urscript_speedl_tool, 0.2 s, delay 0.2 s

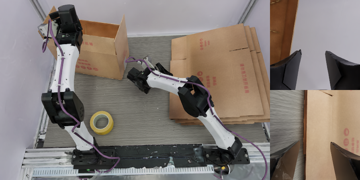R 125 889 553, 57 42 71, 63 -78 -5, 63. L -316 583 696, -50 30 81, -16 -95 26, 49. Camera 963, -4 88 47, 100 5 0

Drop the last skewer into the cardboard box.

speedl(in_tool([0.000, 0.000, 0.000, 0.00, 0.00, 0.00]), a=5) # right
rq_move(64) # right
speedl(in_tool([-0.021, -0.016, -0.011, 0.08, -0.25, 0.67]), a=5) # left
rq_move(141) # left
